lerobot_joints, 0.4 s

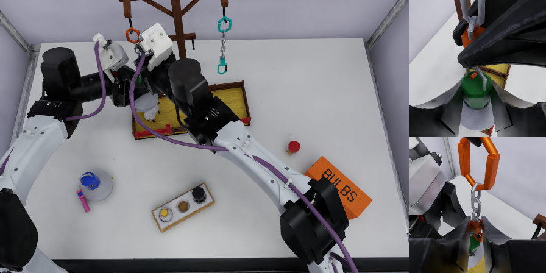R joints 39 121 106 12 -3 0, 490 119 297, 73 69 -5, 69 -73 0, 16. L joints -7 108 81 3 53 18, 485 130 217, 47 -85 -25, -87 -49 0, 36. Camera 68 -35 899, 37 2 -93, 0 -100 -2
{"right_j1.pos": 39.5, "right_j2.pos": 121.5, "right_j3.pos": 106.0, "right_j4.pos": 12.3, "right_j5.pos": -3.3, "right_j6.pos": -0.1, "right_grip.pos": 19, "left_j1.pos": -6.6, "left_j2.pos": 107.9, "left_j3.pos": 81.5, "left_j4.pos": 3.5, "left_j5.pos": 52.5, "left_j6.pos": 18.3, "left_grip.pos": 42}

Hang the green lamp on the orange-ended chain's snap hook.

{"right_j1.pos": 40.1, "right_j2.pos": 122.0, "right_j3.pos": 105.7, "right_j4.pos": 13.1, "right_j5.pos": -4.1, "right_j6.pos": -0.2, "right_grip.pos": 0, "left_j1.pos": -7.0, "left_j2.pos": 108.1, "left_j3.pos": 80.4, "left_j4.pos": 4.6, "left_j5.pos": 53.1, "left_j6.pos": 18.2, "left_grip.pos": 0}
